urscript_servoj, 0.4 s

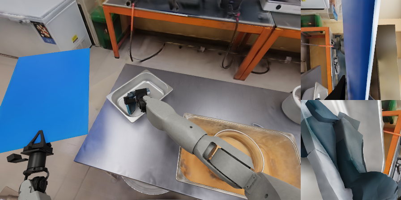R joints -34 -3 56 55 50 -26 19, 732 132 86, 77 24 -59, 58 11 81, 15. L joints -27 5 33 -103 106 19 14, 415 539 220, 97 21 10, -10 -2 99, 8. Torso joints -106. Base. Head 0 55. Camera 161 59 832, 57 0 -82, 0 -100 -1
servoj([-0.6008, -0.0447, 0.9759, 0.9517, 0.8725, -0.4483, 0.3260]) # right
rq_move(213) # right
servoj([-0.4712, 0.0907, 0.5713, -1.7936, 1.8438, 0.3279, 0.2496]) # left
rq_move(233) # left
set_torso([-0.106])
set_base([0.000, 0.000, 0.0000])
set_head([0.0005, 0.9679])

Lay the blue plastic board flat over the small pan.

servoj([-0.5905, -0.0333, 0.9827, 0.9373, 0.8736, -0.4517, 0.3167]) # right
rq_move(255) # right
rq_move(255) # left
set_base([0.000, 0.000, 0.0001])
set_head([0.0000, 0.9695])
